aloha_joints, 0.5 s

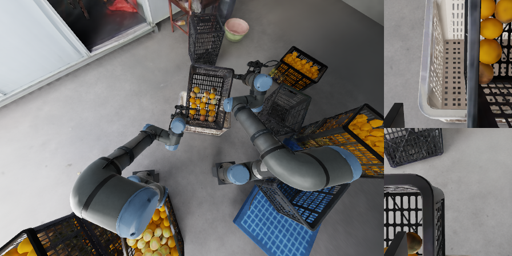R joints -85 -93 -113 -18 80 12, 645 -444 662, 73 -12 -68, -19 -98 -3, 88. L joints -116 -98 -130 -9 100 -12, 455 -1 487, 57 -8 -82, -19 -98 -4, 87. Camera 73 5 1326, 31 -8 -95, -10 -99 6
[-2.033, -1.704, -2.263, -0.152, 1.753, -0.213, 1.00, -1.480, -1.620, -1.973, -0.306, 1.388, 0.206, 1.00]

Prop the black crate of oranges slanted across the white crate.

[-2.000, -1.643, -2.265, -0.205, 1.735, -0.186, 1.00, -1.515, -1.594, -1.948, -0.348, 1.415, 0.182, 1.00]
